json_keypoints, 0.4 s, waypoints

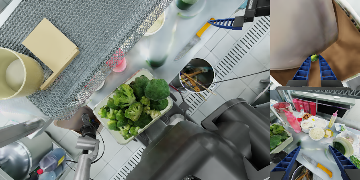R 234 -509 289, 70 40 -59, 49 -87 0, 102. L 322 300 -257, 34 0 -94, -47 -86 -17, 24. Camera 255 -118 752, -2 1 -100, -74 -67 1
{"right": {"points": [149.8, -557.3, 359.4, 203.9, -456.1, 288.9, 264.3, -562.3, 288.8]}, "left": {"points": [281.7, 299.6, -143.7, 312.1, 280.8, -260.3, 332.9, 318.6, -252.8]}}

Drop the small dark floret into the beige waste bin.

{"left": {"points": [282.2, 299.4, -143.3, 312.4, 280.5, -259.8, 332.8, 316.7, -252.7]}}
